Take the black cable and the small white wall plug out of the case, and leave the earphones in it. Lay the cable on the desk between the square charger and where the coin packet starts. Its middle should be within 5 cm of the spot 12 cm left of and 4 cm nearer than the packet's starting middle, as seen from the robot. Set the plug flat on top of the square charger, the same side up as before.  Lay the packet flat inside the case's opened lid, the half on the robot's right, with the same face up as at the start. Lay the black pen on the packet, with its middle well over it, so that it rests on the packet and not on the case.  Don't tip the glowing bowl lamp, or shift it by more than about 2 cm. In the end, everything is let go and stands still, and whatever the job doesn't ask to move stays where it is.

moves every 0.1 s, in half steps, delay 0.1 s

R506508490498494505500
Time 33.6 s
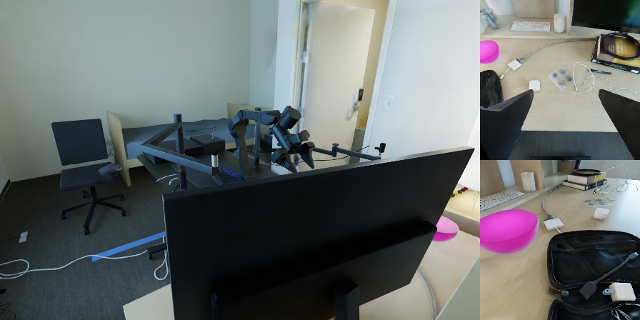C519 R558580449543566439418500442086

R512518483495490513500
R521536465491478527494
R531544454489470532494
R538556441486462540492
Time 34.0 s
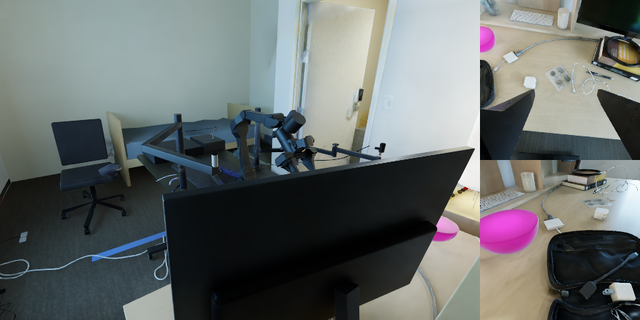C519 R561586445541569441426488434080

R542562437486458543500
R543566434486454545492
R543566434486452545500
R543564434487452542492
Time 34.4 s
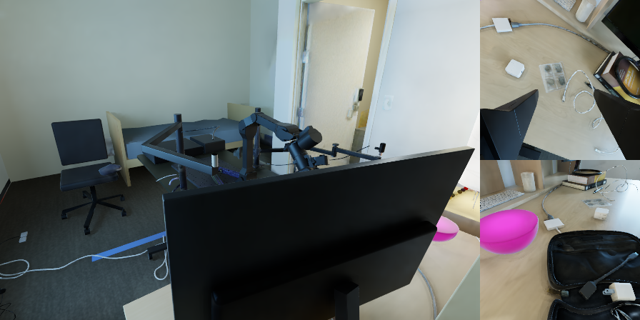C519 R570599432537576447456464418071

R543566434487450542500
R543562434489450541492
R543564434489450541500
R541564435492450538492
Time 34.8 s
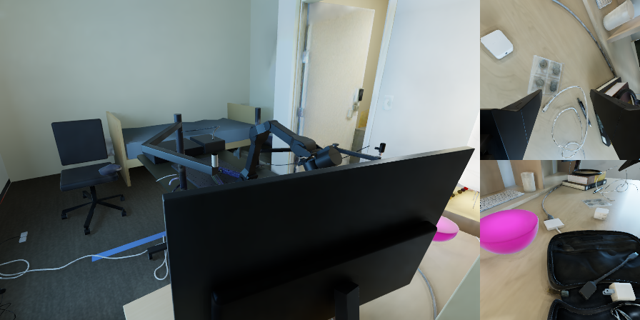C519 R579612419532582453500451413061

R542562437493450535500
R534550447495456529494
R528542457495462525500
R518530469496474515500
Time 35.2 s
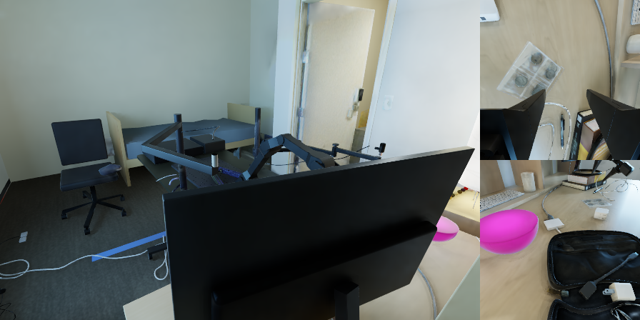C519 R587624408528587460539452421053

R513520478496482511500
R507510488498492505500
R502502495
hold
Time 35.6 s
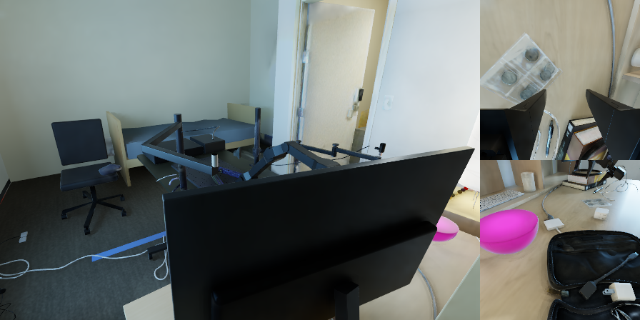C519 R589628404527589462551454427052

hold
hold
R504514496
R508526489
R516546483
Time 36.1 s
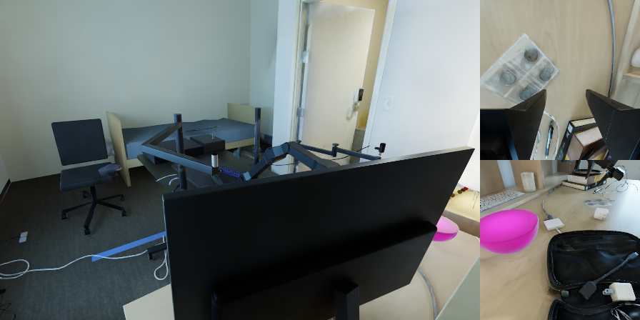C519 R590629404527589462550454427052

R521558479
R517552480
R511542486
R506526490
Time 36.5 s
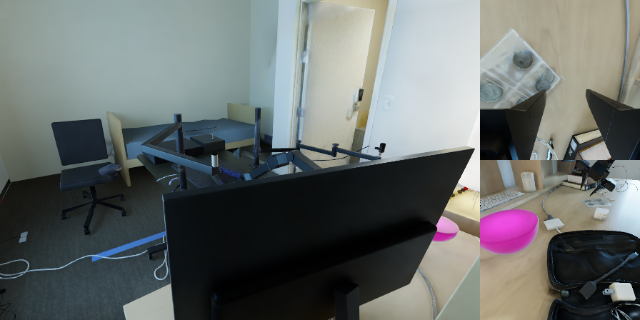C519 R593640400526589462551454427052

R502520495
R502518499
R502518499
R502512499
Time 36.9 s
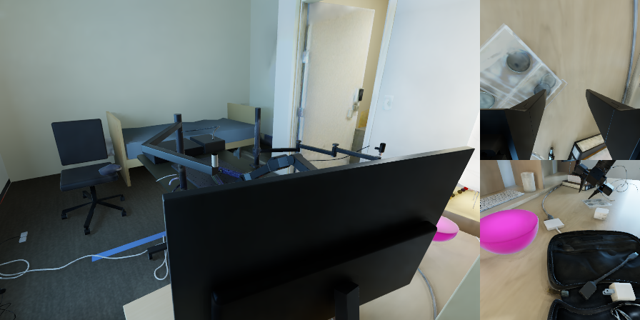C519 R593644399527589462550454427052

R499504498
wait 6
R500502500
R500506500
R500506500
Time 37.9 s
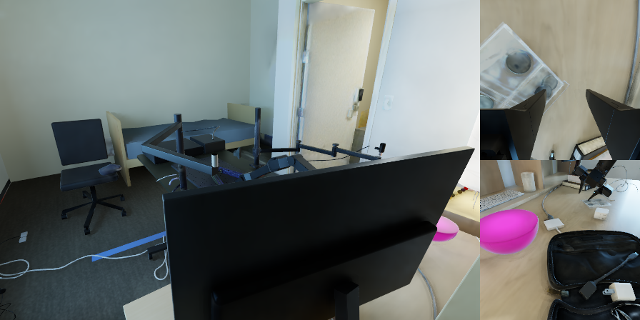C519 R593645399527588462550453427052

R501506502
hold
R499504503
R498504501
R498506501
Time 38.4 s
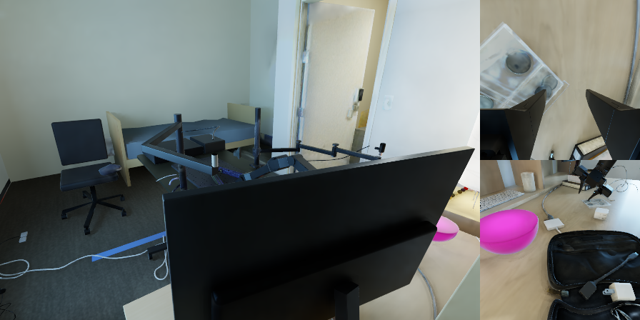C519 R593645399527588461550453427052

R501504502
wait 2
R510502511499500498500
R521502521496500496500
R525500532493500495500
R523500542493498495500
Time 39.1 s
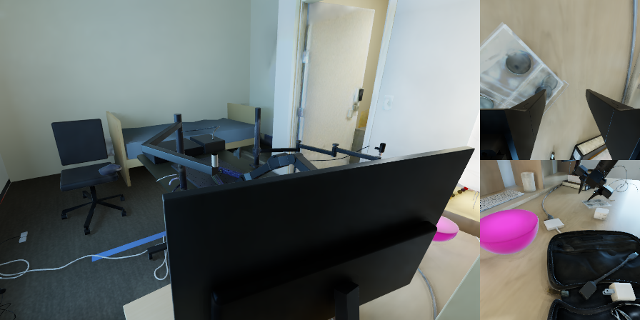C519 R595645401528587459549450428052

R506502544493500495500
R493502544493500495500
R480500541493500495500
R474500537493500495500
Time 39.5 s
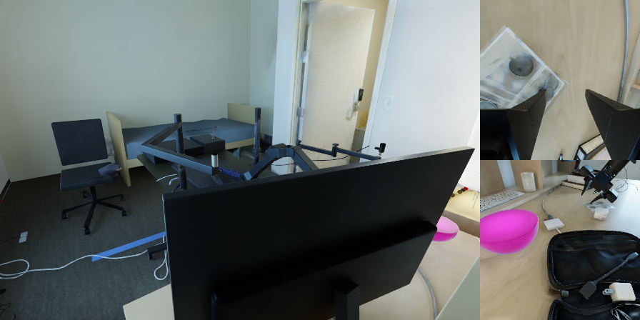C519 R596644411532583454547444432051

R469502537493500495500
R469500536493500495500
R468502534494500496500
R469502533494500496500
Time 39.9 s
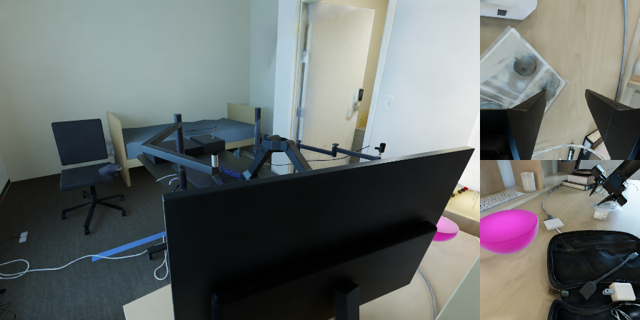C519 R591644417535579450545439435051

R469502533
R469502533
R472502534
R473502536
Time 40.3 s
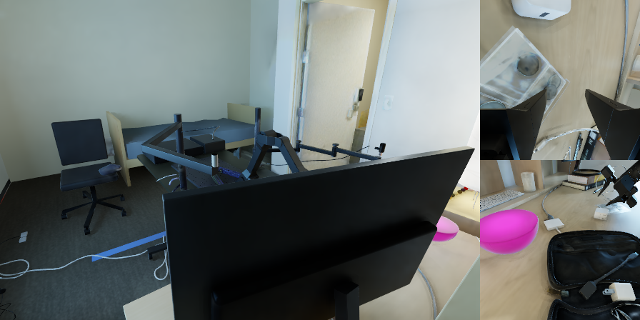C519 R585644423536577448544437436051

R475502535
R474502537
R477504540
R482502540
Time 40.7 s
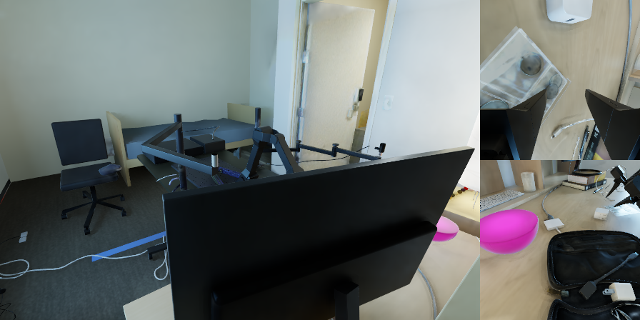C519 R579644431537577448544436437051

R488504544
R494502546
R501502547
R504502545
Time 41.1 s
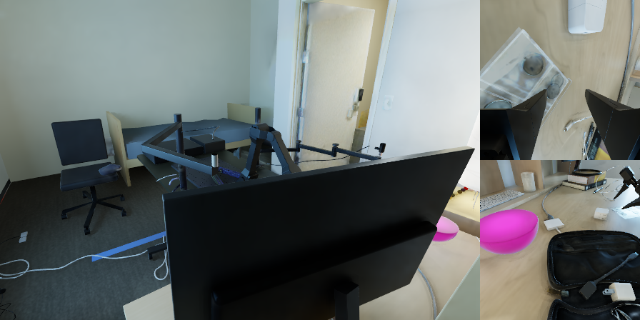C519 R578644440536577447544436437051

R511502544
R511502544503500501500
R514500542
R517500543
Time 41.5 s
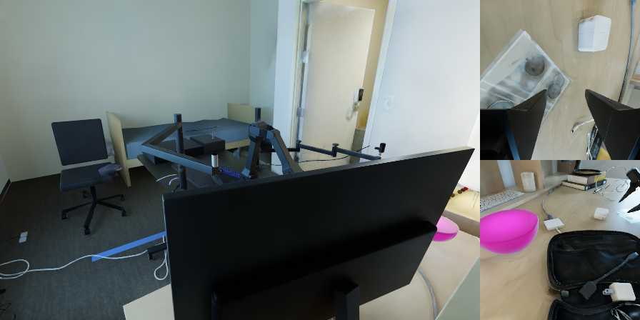C519 R580644448536578448544437436051

R517502543
R516502541
R518502540
R519502542
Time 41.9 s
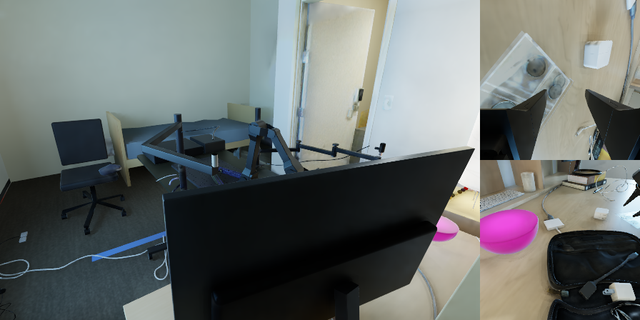C519 R583644455535577448544437436051

R517500539
R514500533
R507502519
R501500506
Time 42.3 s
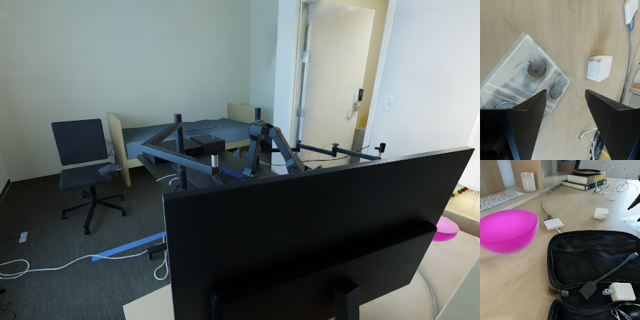C519 R586644462535577447544437436051

R500500500
hold
hold
R498500510
R497500521
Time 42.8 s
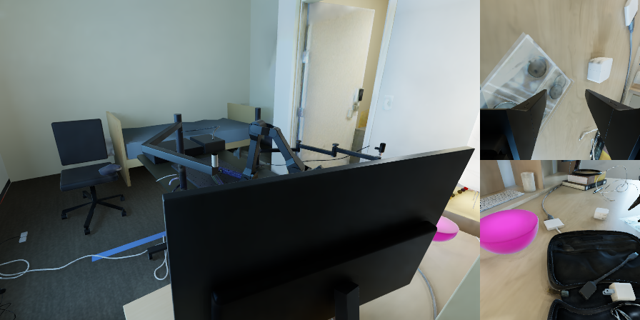C519 R587644462536578448544437436051

R494502528
R495500527
R495500525
R495502525
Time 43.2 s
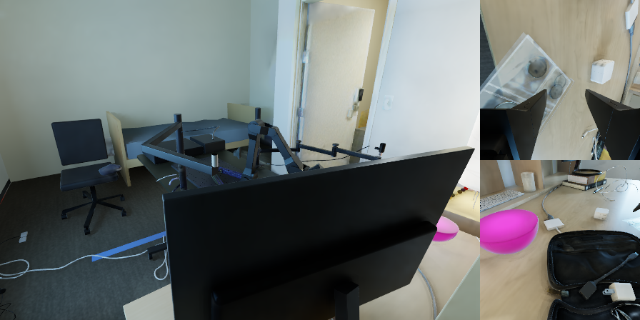C519 R586644467535577447544437436051

R496502515
R498500505
hold
hold
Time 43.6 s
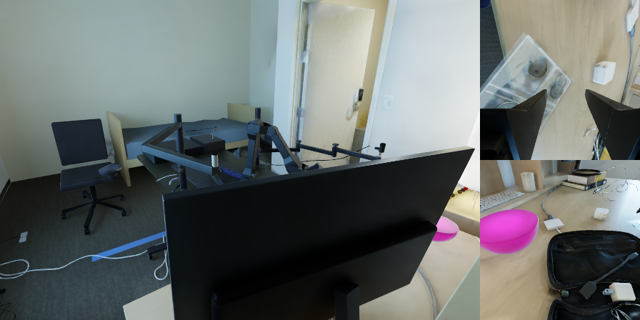C519 R585644469535577447544437436051

R499482503
R499462503
R504444503503500496500
R508436507504500496500
R533444522516504492500
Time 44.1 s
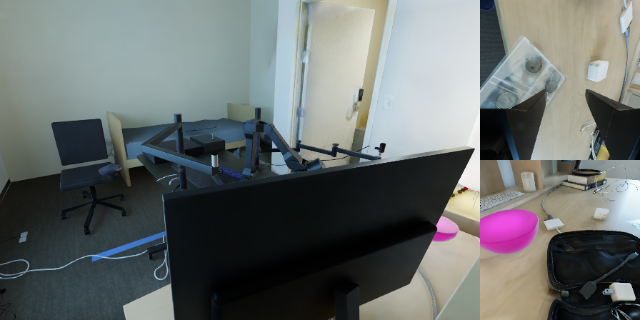C519 R585636470535579450545439435052

R562448534526508489500
R588456543536512487500
R603462550543516488500
R611470552547520490500
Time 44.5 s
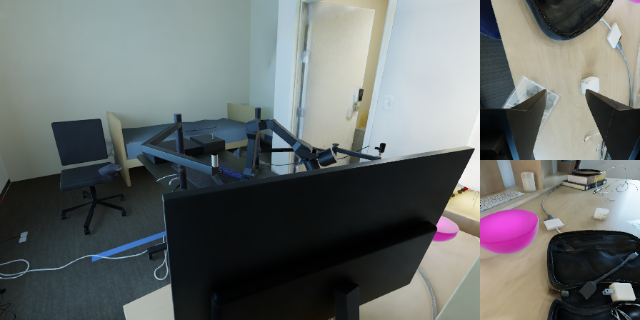C519 R598629477537585463537450421052

R611474552548522494500
R607478550546526497500
R605478550545526500500
R590480542537524502500
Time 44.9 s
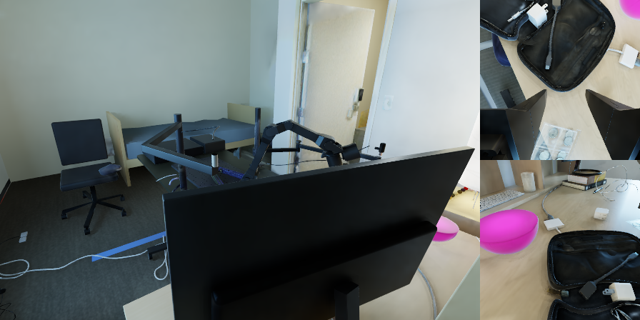C519 R622625488534593488518482403052

R576480536532520502500
R552484523521516503500
R535488516514512502500
R517492507507504501500
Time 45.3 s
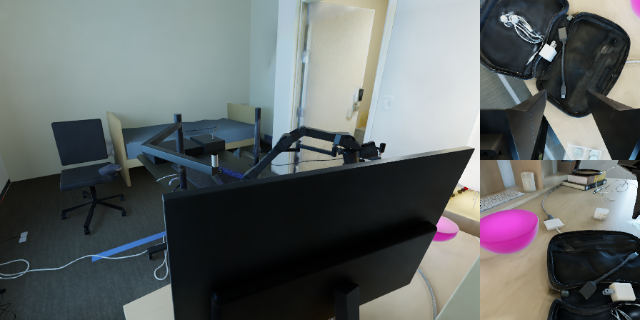C519 R633623494531595500506498400052

R507494501
R502494499
R502496499
R502496499
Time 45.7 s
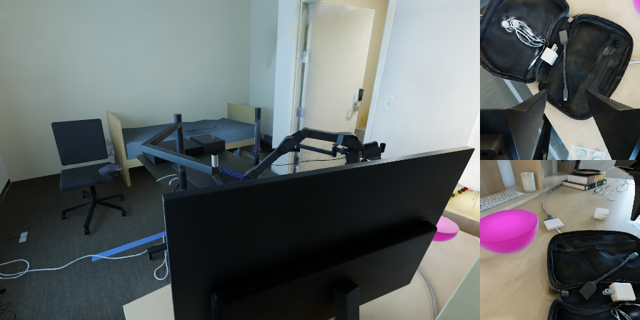C519 R634623494530595502506500400052

R502496499
R502494499
R502496499
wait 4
R506514499499500498494
R511530499499498498494
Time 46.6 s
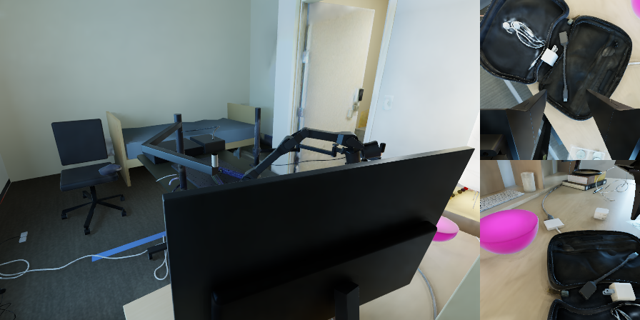C519 R635624494531595501506500400049

R517558498500496500488
R521576496500494500490
R519576497500494500494
R516562501500496500496
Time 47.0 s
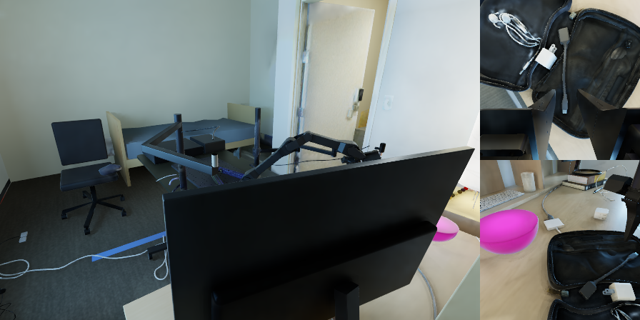C519 R638635493532595502509499400031

R512546501500498500490
R509538500500498500495
R507534501
R507532501
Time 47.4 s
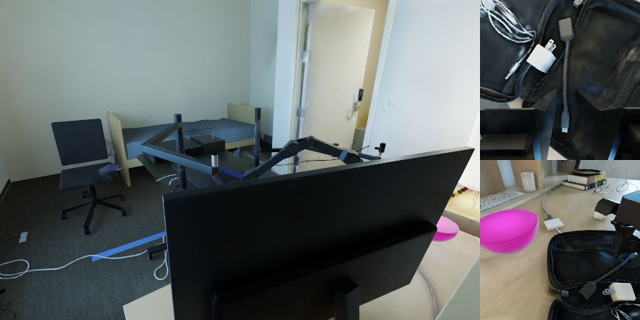C519 R640644493532595502510499401024

R503520501
R500508500
R500502500501500502494
R500502500501500502494
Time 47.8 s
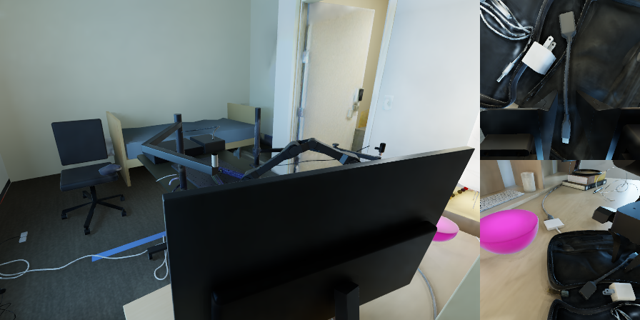C519 R641647493531595503511499401020

R501500502500500500489
R501500502500500500492
R498502501500500500493
hold
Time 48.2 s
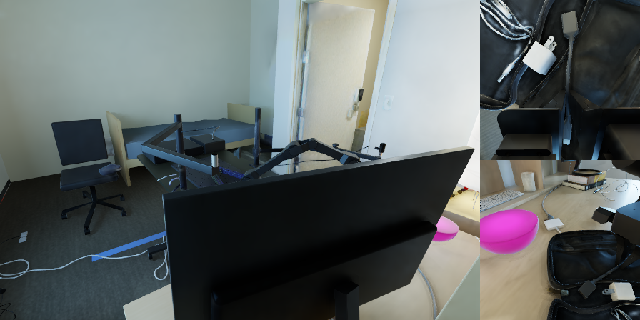C519 R641647494531595503511499401004

hold
hold
R498478501
R496458500
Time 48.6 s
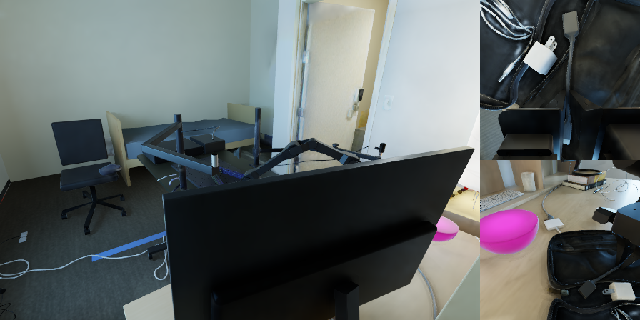C519 R640647494531595503511499401003

R484432504
R474420506
R474436506
R480456505
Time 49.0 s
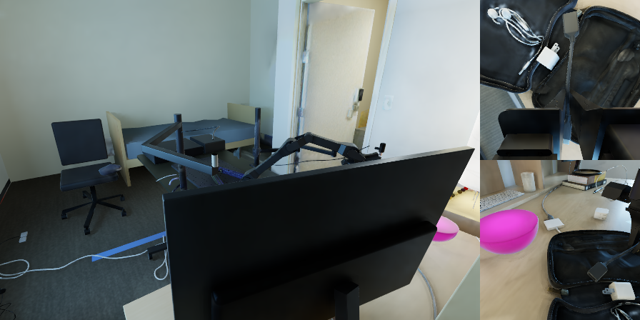C519 R637634494531595503511499401003

R488482504
R495494503
hold
hold
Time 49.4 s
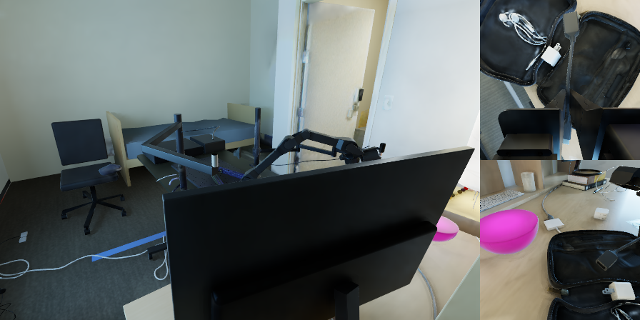C519 R635630495531595503511499401003

hold
R489502487500502500500
R480504472501506502500
R461506448500510500500
R448510432500514500500
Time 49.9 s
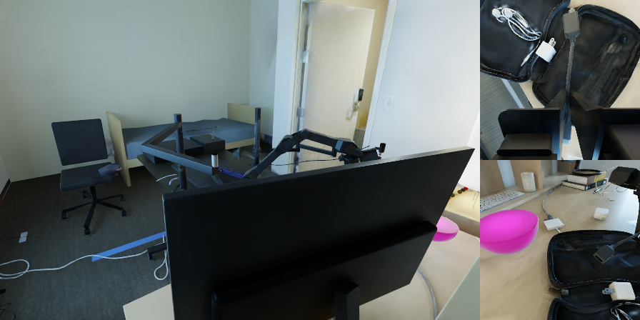C519 R631630490531595502507500400003

R435510414500518500500
R427510407500522500500
R423512402500524500500
R423512402500524500500
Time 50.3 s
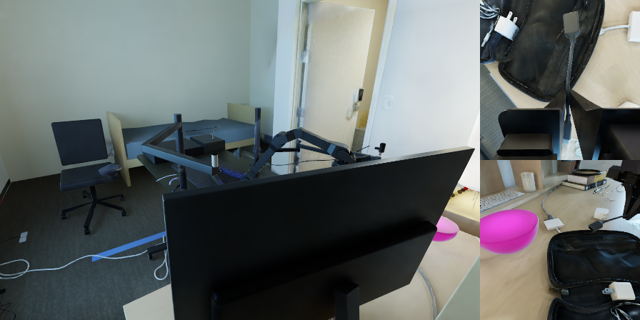C519 R617632471531595497492500400003

R422510400500524500500
R423510402500524500500
R426508405500524500500
R430508408500522500500
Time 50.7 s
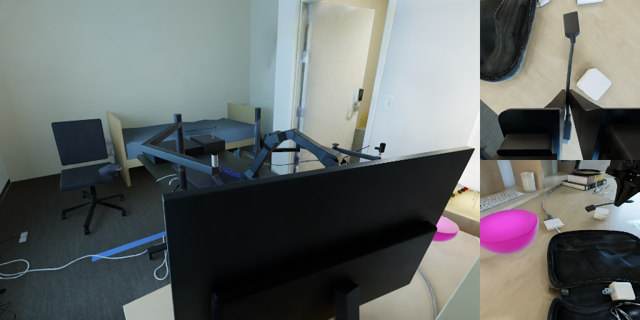C519 R601634451530595492475500403003

R440508425500518500500
R451508437500516500500
R467504456500512500500
R478502469500508500500
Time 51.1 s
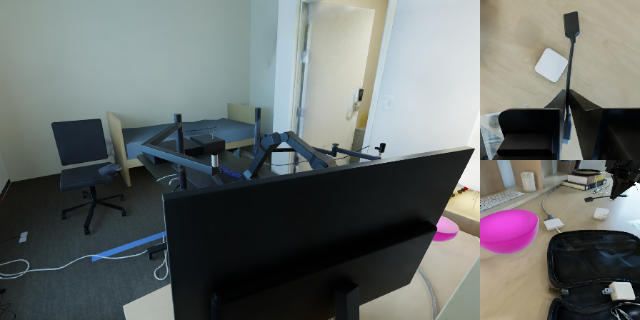C519 R591636439529595489465500406003

R490500485
R498500496
hold
hold
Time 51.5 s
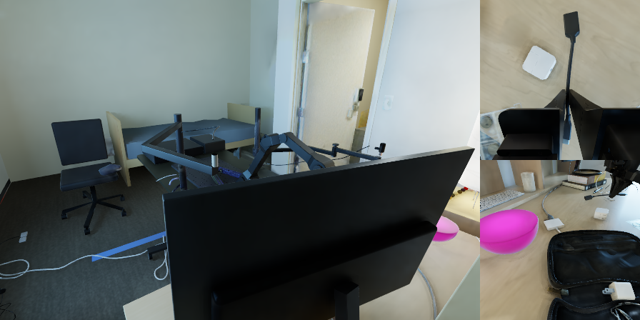C519 R589636436528595488462500407003

hold
R508516494500506500500
R518532487500512500500
R520552486500512500500
R514562488500510500500
R507552492500506500500
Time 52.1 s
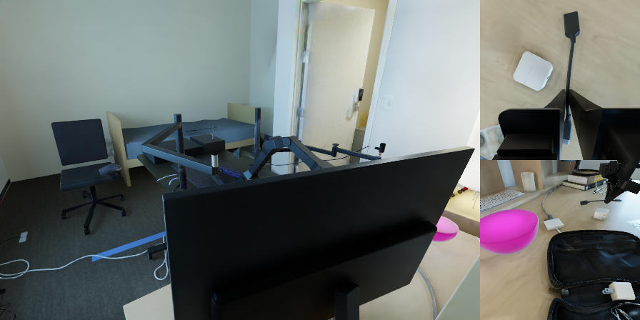C519 R592643434528595486457499410003

R501538497
R500516500
R500506500
hold
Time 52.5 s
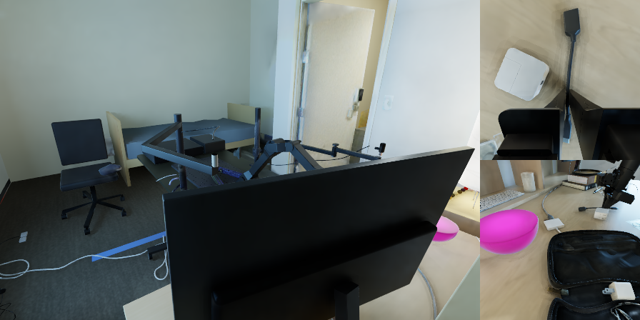C519 R592649433527595486455499411003

hold
R500500500500500500516
R500500500500500500516
R499482503500500500510
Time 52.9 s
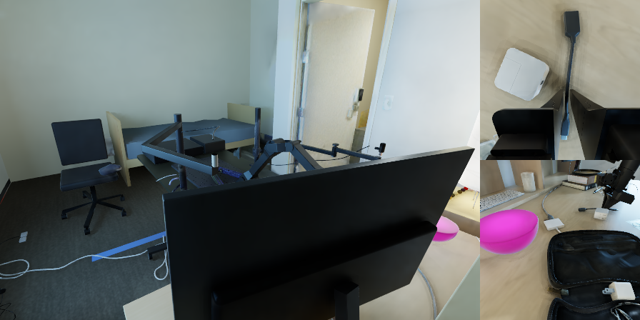C519 R592649433527595486455499411022

R497466504
R500454513
R502456526
R524460553500500500505
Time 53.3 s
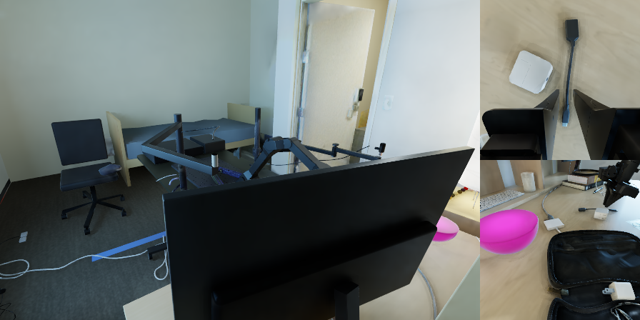C519 R592642436527595486455499411018

R543464573498500501505
R564468593497500499508
R572472600497500499505
R577478607499502498508
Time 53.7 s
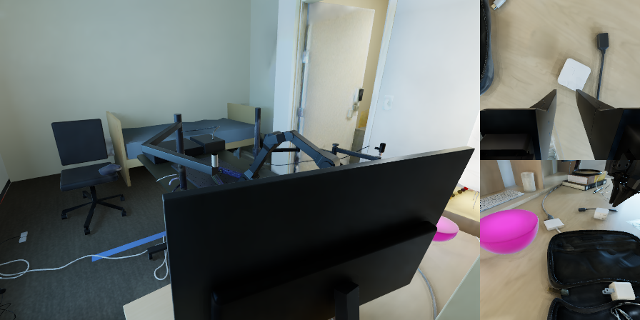C519 R604636453527595485455498411029

R579478606498502496505
R581478605497502495509
R582476602497502495505
R580478603497502495508
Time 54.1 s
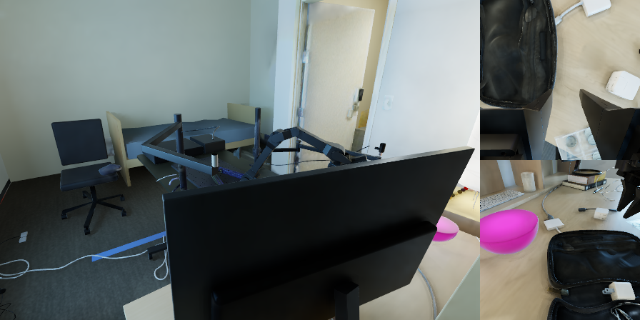C519 R620632475529594483454498411039

R580478603499504494505
R579478601499506494508
R576480599498506492505
R562482581498506492506
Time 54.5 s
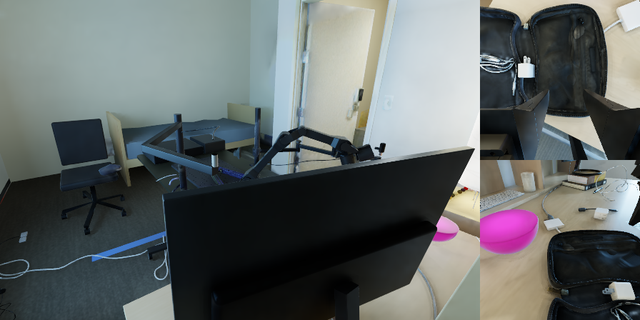C519 R636628495532592480451498413048

R552486568499504494500
R536490547500504496500
R526492534
R513496513
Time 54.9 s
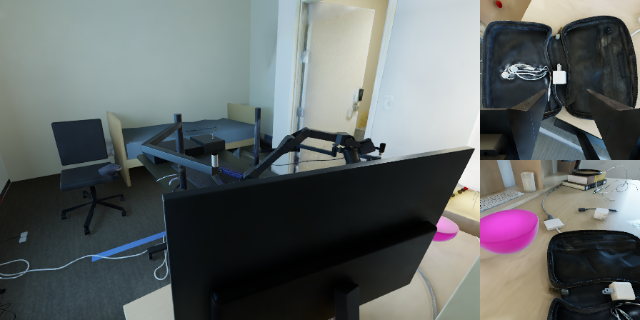C519 R644626506535591479449499414051

R505498502
hold
hold
hold
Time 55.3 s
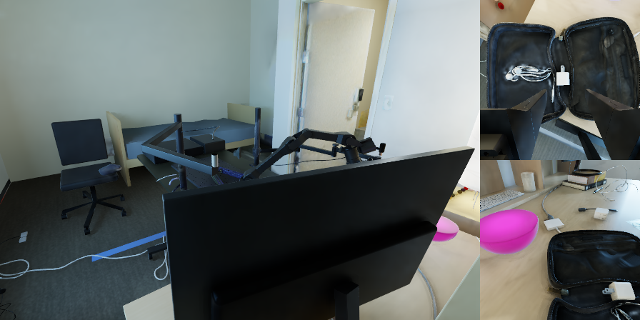C519 R644626506535591479449499414051

hold
R505514497
R511528495
R516550492500496500500
R521564488
R519558488502496499500
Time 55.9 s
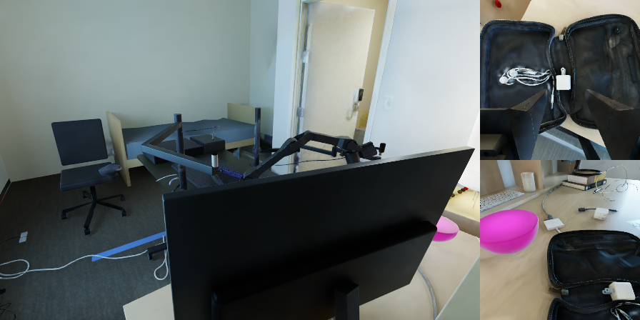C519 R648634504536591479450499413051

R514548493
R512540496
R511538495
R509534496
